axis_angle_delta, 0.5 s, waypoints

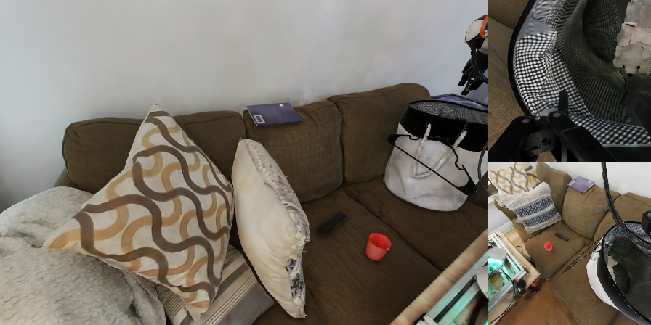R 492 -635 566, 19 -27 -94, -64 69 -33, 60. Camera 70 722 855, 69 -46 -56, -52 -85 6

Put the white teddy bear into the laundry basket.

position: 0.3 -0.3 -0.1; rotation: -0.35 -0.93 -0.11 0.2; gripper: 6.0
